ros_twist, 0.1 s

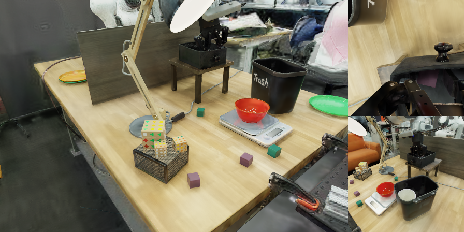R 659 -120 186, -15 -18 -97, 28 94 -21, 42. Camera 27 563 433, 70 -52 -49, -61 -79 -2

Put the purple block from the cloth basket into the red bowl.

twist: {linear: {x: -0.002, y: -0.002, z: -0.011}, angular: {x: 0.00, y: 0.00, z: 0.00}}
gripper: {position: 0.042}
